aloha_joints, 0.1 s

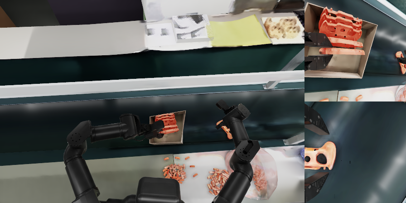R joints -79 -41 94 -41 -31 45 61, 577 -462 21, 5 5 -100, 67 -74 0, 97. L joints -92 37 -104 -106 77 44 1, 461 -28 78, 27 -47 -84, -94 -30 -14, 18. Camera 61 22 1287, 46 2 -89, 7 -100 1
[-1.601, 0.640, -1.808, -1.854, 1.337, 0.763, 0.012, 0.17, -1.384, -0.719, 1.636, -0.722, -0.534, 0.780, 1.059, 0.90]

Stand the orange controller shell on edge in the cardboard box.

[-1.597, 0.634, -1.814, -1.830, 1.321, 0.753, -0.007, 0.00, -1.371, -0.706, 1.630, -0.697, -0.537, 0.763, 1.056, 0.91]
